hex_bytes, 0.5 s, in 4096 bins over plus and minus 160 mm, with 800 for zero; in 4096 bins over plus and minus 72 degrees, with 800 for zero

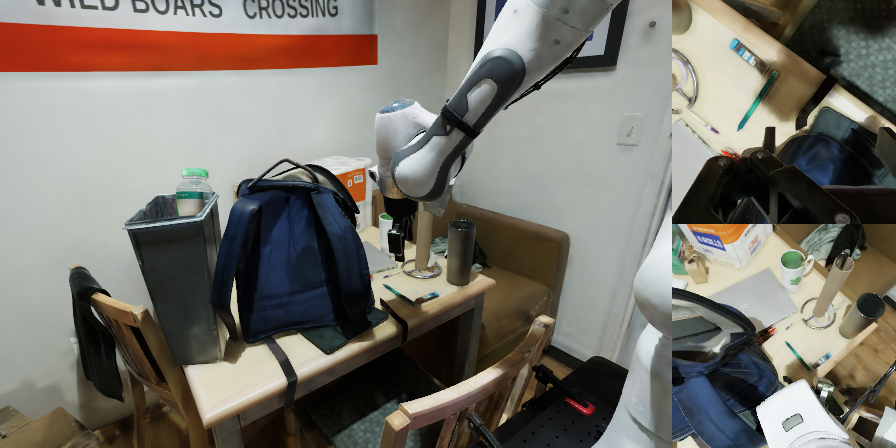R 148 363 779, 13 96 25, -41 28 -87, 76. Camera 588, -1 35 94, 100 4 0

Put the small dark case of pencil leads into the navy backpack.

871689C4B8778F949D894
